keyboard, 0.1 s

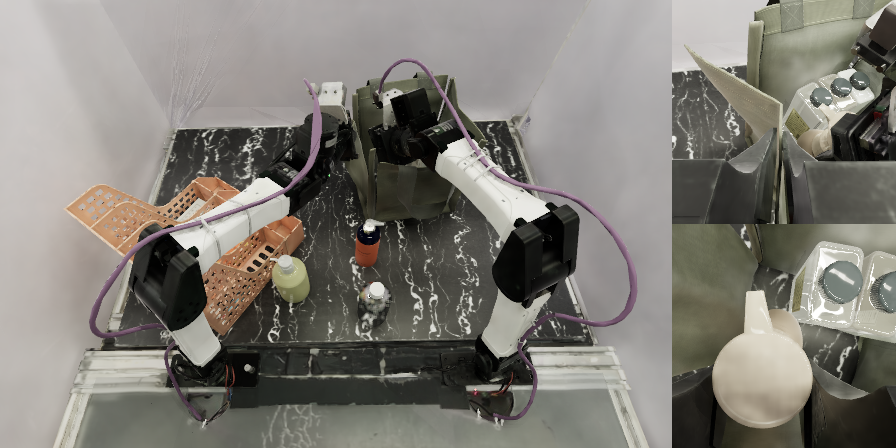R 114 646 571, -25 70 67, 91 -7 41, 46. L 20 564 570, 35 18 92, 92 -23 -31, 3. Camera 846, -2 86 51, 100 2 0

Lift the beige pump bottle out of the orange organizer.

R> a4 r14 w6 i1 j1 x45 L> x3
